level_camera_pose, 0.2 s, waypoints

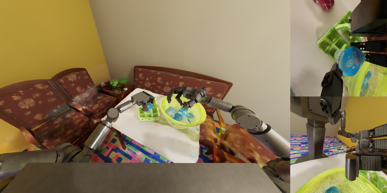R 194 330 340, -71 34 -62, 50 -36 -78, 71, tips -59 -52 145, -79 -133 144, -55 -152 142, -6 -90 64. L 27 490 469, 25 96 -14, 37 4 93, 43, tips -57 81 130, -66 140 126, -33 139 122, -11 105 32. Base. Camera 664, 0 63 78, 100 -1 0
R548582335429534438550464422071t500500500i500500500m500500500r500500500 L507623367525596486537504593043t500500500i500500500m500500500r500500500 B500500500

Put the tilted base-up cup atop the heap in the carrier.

R549583335429535438550464422074 L507623368524596486536504593035t500499500m500501500
